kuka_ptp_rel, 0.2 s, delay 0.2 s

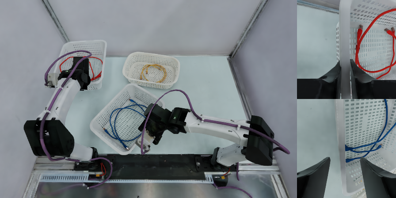R joints 65 85 62 -36 -9 -79, 159 26 119, 7 52 -85, 52 71 47, 57. L joints 0 86 75 -51 -46 -92, 354 409 197, 32 72 -62, 87 4 50, 13. Camera -123 15 854, 51 2 -86, 1 -100 -2

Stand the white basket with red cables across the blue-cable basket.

R: PTP_REL {A1 -0.55, A2 -4.15, A3 -1.17, A4 -5.37, A5 -0.48, A6 -0.67}
R: GRIP(57.7)
L: PTP_REL {A1 0.00, A2 0.00, A3 0.00, A4 -0.06, A5 0.00, A6 0.00}
L: GRIP(0.0)
